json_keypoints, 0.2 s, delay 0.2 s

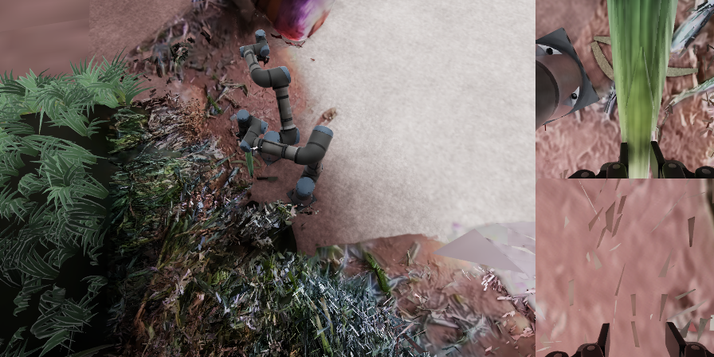R -351 -933 152, 0 1 -100, 84 -54 0, 51. L 151 -299 295, -4 -9 -100, 92 -39 -1, 22. Camera 555 643 1993, -20 -33 -92, -85 52 0
{"right": {"points": [-351.6, -933.7, 271.7, -381.4, -913.5, 151.8, -321.4, -952.1, 151.6]}, "left": {"points": [156.0, -288.8, 414.8, 170.2, -307.3, 295.2, 131.3, -290.8, 295.5]}}

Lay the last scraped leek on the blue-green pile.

{"right": {"points": [-351.6, -933.7, 271.8, -381.2, -913.6, 151.9, -321.6, -952.0, 151.7]}, "left": {"points": [201.7, -120.0, 483.8, 208.8, -128.8, 364.0, 189.9, -122.0, 364.0]}}
